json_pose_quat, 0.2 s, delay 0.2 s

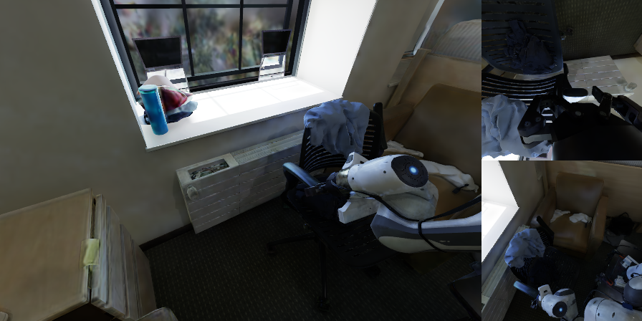R 526 503 -58, 57 8 -82, -14 99 0, 85. Camera 117 871 488, 74 -15 -65, -18 -98 1
{"arm": {"position": [0.526, 0.503, -0.058], "rotation": [0.301, -0.067, 0.951, 0.020], "gripper": 0.085}}

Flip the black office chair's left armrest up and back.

{"arm": {"position": [0.524, 0.502, -0.056], "rotation": [0.300, -0.067, 0.951, 0.018], "gripper": 0.023}}
